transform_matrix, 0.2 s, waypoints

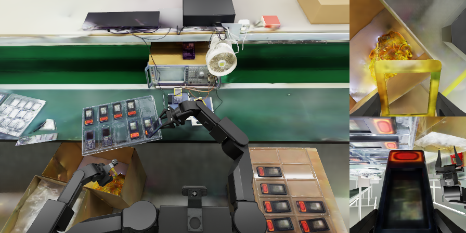R 488 163 898, -23 85 -48, -97 -26 0, 53. L 250 443 738, 21 -15 -97, -77 -63 -8, 53. Camera -123 48 1860, 56 3 -83, 2 -100 -3
right matrix: 0.124 -0.965 -0.231 0.488 -0.461 -0.262 0.848 0.163 -0.879 0.001 -0.477 0.898; gripper: 0.053
left matrix: 0.598 -0.772 0.214 0.250 -0.762 -0.631 -0.145 0.443 0.247 -0.076 -0.966 0.738; gripper: 0.053

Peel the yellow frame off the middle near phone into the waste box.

right matrix: 0.122 -0.966 -0.229 0.487 -0.467 -0.260 0.845 0.162 -0.876 0.004 -0.483 0.897; gripper: 0.043
left matrix: 0.605 -0.773 0.189 0.248 -0.762 -0.631 -0.145 0.458 0.232 -0.056 -0.971 0.707; gripper: 0.050
